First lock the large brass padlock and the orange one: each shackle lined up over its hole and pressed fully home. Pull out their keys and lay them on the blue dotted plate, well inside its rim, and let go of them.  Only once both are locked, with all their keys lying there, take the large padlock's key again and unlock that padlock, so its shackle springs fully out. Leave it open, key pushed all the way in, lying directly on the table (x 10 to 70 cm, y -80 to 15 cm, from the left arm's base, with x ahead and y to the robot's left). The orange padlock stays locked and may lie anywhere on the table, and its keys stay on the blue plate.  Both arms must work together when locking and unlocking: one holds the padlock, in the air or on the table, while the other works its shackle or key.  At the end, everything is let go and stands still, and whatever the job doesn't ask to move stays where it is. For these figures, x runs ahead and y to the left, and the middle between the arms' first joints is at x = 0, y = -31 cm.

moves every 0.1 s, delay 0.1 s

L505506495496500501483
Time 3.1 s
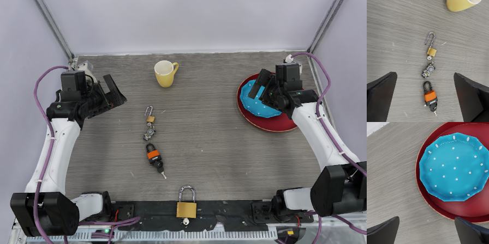C561 R563692387497571570591532472087 L433683378516566573590460517087

L510512490492499501483
L517522483487499502488
L521529478483497503500
L516528479483496503500
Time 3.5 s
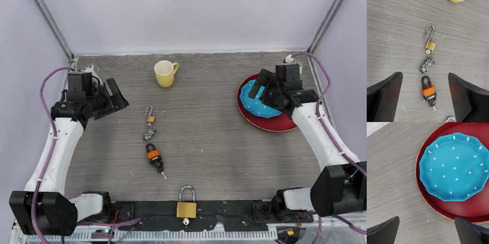C561 R563692387497571570591532472087 L439687374517573567591463518070

L515531477481495504500
L514532476480494504500
L512528478483494504500
L515528476482494505500
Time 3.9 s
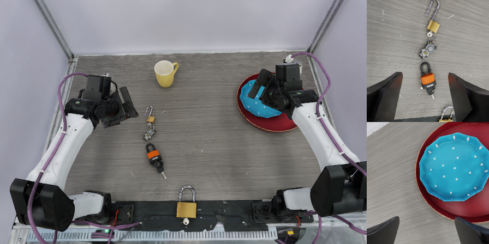C561 R563692387497571570591532472087 L447697367513585551592470525070

L516529475481494505500
L513527477483494505500
L513528476482494505500
L515527475482494505500
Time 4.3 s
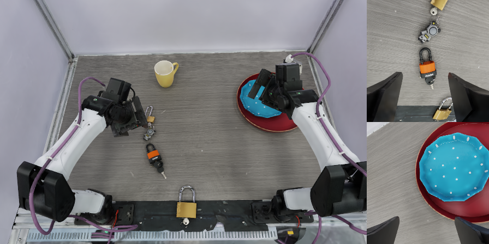C561 R563692387497571570591532472087 L453705360509593536593479531070

L513524478484494504500
L514526476482494505500
L514524477483495505500
L514523477483495505500
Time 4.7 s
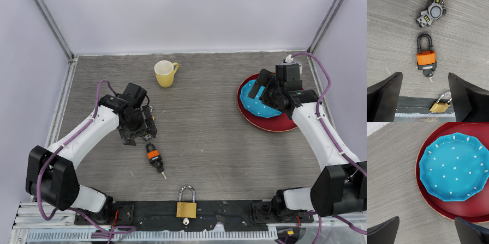C561 R563692387497571570591532472087 L458713355505597522593487536070

L508515484488495504500
L507510487490496503500
L507506489492496502500
L507507489491497502500
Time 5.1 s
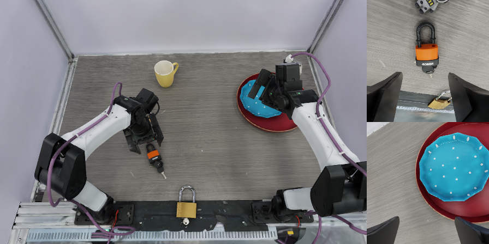C561 R563692387497571570591532472087 L461718350501599511592495539070

L508506489492497501500
L508503491493498500500
L507501492494498500500
L507501492494498500500
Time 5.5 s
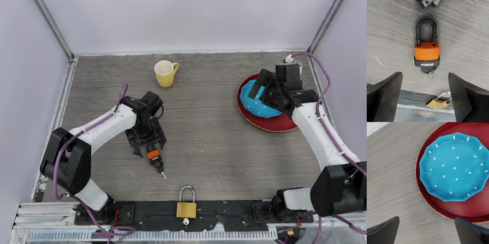C561 R563692387497571570591532472087 L463721348499600506592498540070

L507502492493498501500
L507501492493499500500
L505499494495499500500
L504496497497499500500
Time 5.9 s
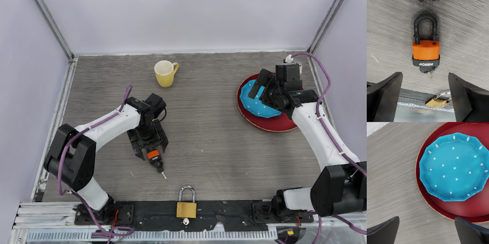C561 R563692387497571570591532472087 L465724347498600501591501541070

L503494498
L502494498
L502494499
L501494499
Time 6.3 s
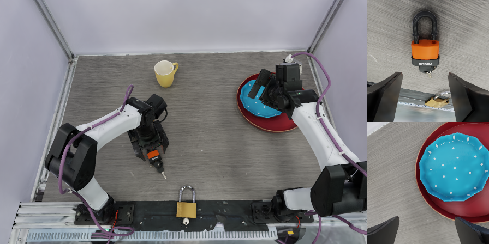C561 R563692387497571570591532472087 L465723346498600501591501541070

L501495499
L500497498
L500499497
hold
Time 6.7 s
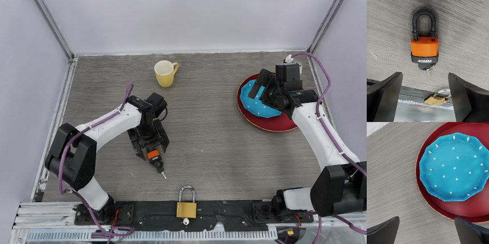C561 R563692387497571570591532472087 L465722346498600500591502542070

hold
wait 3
L500505501498500498500
L500510501497500497500
L500518501495501496500
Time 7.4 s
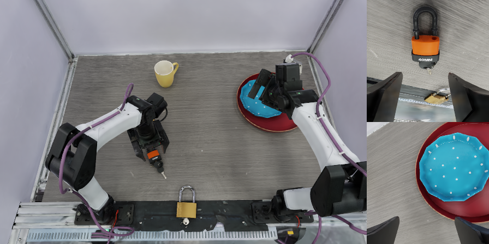C561 R563692387497571570591532472087 L466723345499600497591502542070

L500522501495501495500
L498523501494502496500
L496519498496502497500
L496516497497502498500
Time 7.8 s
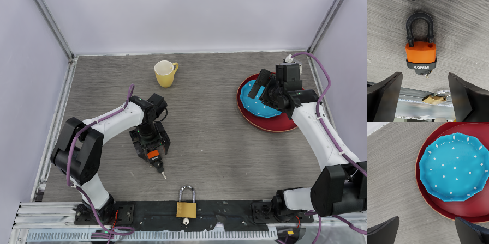C561 R563692387497571570591532472087 L467728346502600493591501542070

L496515497498502498500
L495515497
L494514497
L494514496
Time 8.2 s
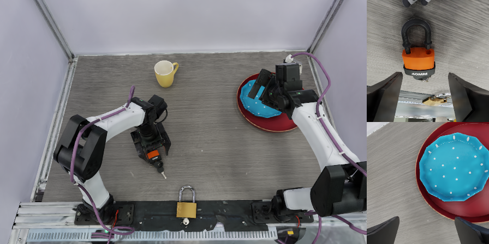C561 R563692387497571570591532472087 L467730346503600492591500541070

L495514497
L494515497
L494514496
L494510496
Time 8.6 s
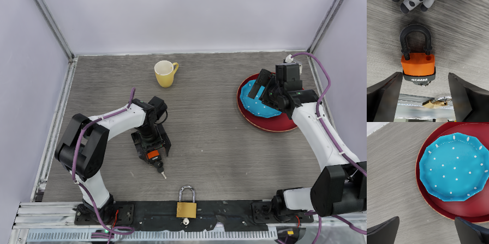C561 R563692387497571570591532472087 L467733346504600492591500540070

L494508497
L494507496
L494507496
L493507495
